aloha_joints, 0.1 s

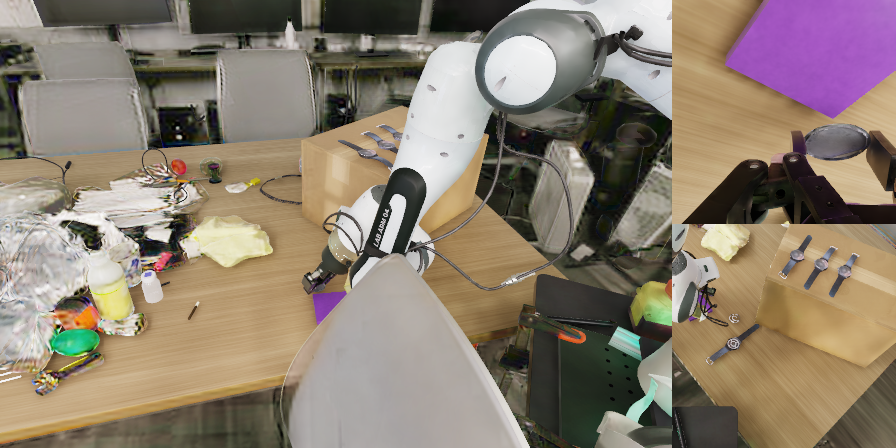R joints -5 61 -3 -111 4 202 10, 651 -105 43, 50 -10 -86, 30 95 7, 41. Camera 309 544 700, 35 -76 -55, -90 -43 3
[-0.087, 1.060, -0.061, -1.932, 0.074, 3.525, 0.180, 0.51]

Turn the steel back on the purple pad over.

[-0.157, 0.999, 0.020, -1.951, 0.153, 3.399, 0.288, 0.02]
